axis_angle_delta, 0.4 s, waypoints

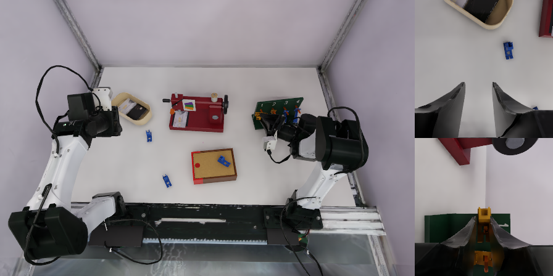R 372 -223 95, 48 86 -15, 25 3 97, 14. L 274 331 176, 67 0 -74, 0 -100 0, 35. Camera -147 -22 874, 48 2 -88, 2 -100 -1

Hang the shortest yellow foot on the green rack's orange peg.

right position: 0.6 0.2 -0.1; rotation: -0.15 -0.85 0.51 0.1; gripper: 2.7
left position: 0.0 0.0 0.0; gripper: 3.6
